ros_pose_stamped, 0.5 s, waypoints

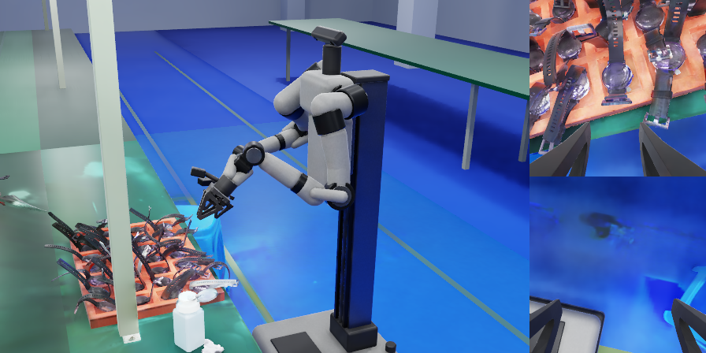R 367 -287 -85, 56 13 -82, 21 -98 -2, 89. L 518 155 107, 70 0 -72, -22 -95 -21, 39. Base. Camera 928 1781 834, -33 -88 -34, -94 35 0
right_pose: {position: {x: 0.3674, y: -0.2865, z: -0.0852}, orientation: {x: -0.949, y: -0.099, z: -0.297, w: 0.039}}
right_gripper: {position: 0.0895}
left_pose: {position: {x: 0.5179, y: 0.1546, z: 0.1067}, orientation: {x: -0.916, y: 0.142, z: -0.372, w: 0.056}}
left_gripper: {position: 0.0385}
base: {forward: 0.0000, left: 0.0000, turn_left: 0.000}

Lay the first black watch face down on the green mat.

right_pose: {position: {x: 0.3672, y: -0.2858, z: -0.0854}, orientation: {x: -0.949, y: -0.098, z: -0.296, w: 0.043}}
right_gripper: {position: 0.0894}
left_pose: {position: {x: 0.5434, y: 0.1553, z: 0.0657}, orientation: {x: -0.916, y: 0.145, z: -0.372, w: 0.052}}
left_gripper: {position: 0.0378}
base: {forward: -0.0001, left: 0.0000, turn_left: 0.000}
